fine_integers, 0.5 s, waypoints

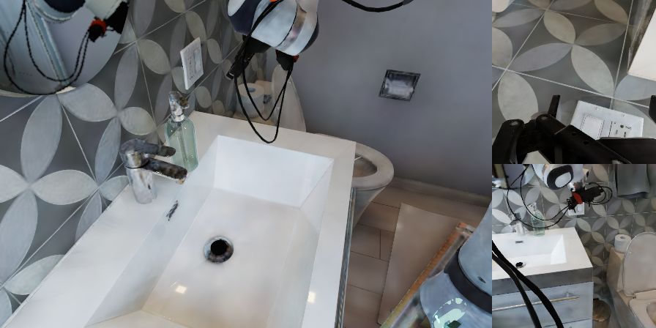R 723 -16 273, 63 8 -77, -48 82 -31, 84. Camera 58 501 644, 58 -48 -66, -64 -77 0
72325,-1559,27299,-7691,23388,-1676,8400

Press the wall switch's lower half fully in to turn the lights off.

done
